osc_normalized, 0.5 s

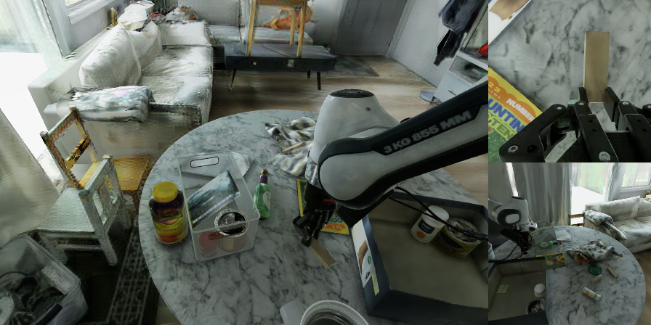R 553 88 67, -10 8 -99, -3 100 8, 25. Camera 369 461 587, 60 -50 -63, -60 -80 6

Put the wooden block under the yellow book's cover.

[0.291, -0.008, 0.035, 0.050, -0.224, 0.528, 0.99]
